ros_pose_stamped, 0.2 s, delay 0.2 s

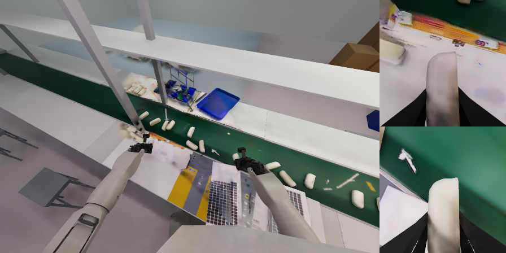R 469 -273 95, 52 10 -85, 19 -98 0, 39. L 596 378 65, 55 -5 -83, -10 -99 0, 39. Base. Camera 162 59 918, 60 0 -80, 0 -100 0
right_pose: {position: {x: 0.4691, y: -0.2730, z: 0.0952}, orientation: {x: -0.956, y: -0.090, z: -0.276, w: 0.028}}
right_gripper: {position: 0.0390}
left_pose: {position: {x: 0.5963, y: 0.3784, z: 0.0648}, orientation: {x: 0.956, y: -0.049, z: 0.289, w: 0.012}}
left_gripper: {position: 0.0388}
base: {forward: 0.0000, left: 0.0000, turn_left: 0.000}

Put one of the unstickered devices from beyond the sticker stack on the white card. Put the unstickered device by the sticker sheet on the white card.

right_pose: {position: {x: 0.4675, y: -0.1542, z: 0.0985}, orientation: {x: -0.939, y: -0.200, z: -0.272, w: 0.063}}
right_gripper: {position: 0.0000}
left_pose: {position: {x: 0.5915, y: 0.3781, z: 0.0217}, orientation: {x: 0.958, y: -0.050, z: 0.283, w: 0.014}}
left_gripper: {position: 0.0000}
